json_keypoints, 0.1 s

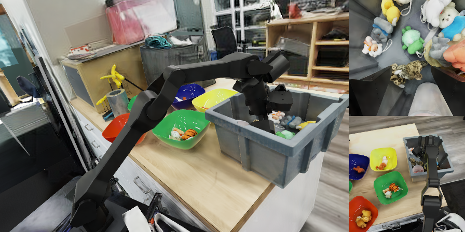R 452 -340 86, 34 -15 -93, -93 -20 -30, 70. Camera -116 -421 465, 71 53 -47, 49 -84 -21
{"arm": {"points": [411.4, -321.7, 197.0, 493.7, -330.9, 99.2, 409.9, -348.9, 71.8]}}

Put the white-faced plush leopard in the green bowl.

{"arm": {"points": [408.9, -325.3, 192.8, 492.8, -332.2, 96.2, 408.8, -347.9, 66.6]}}
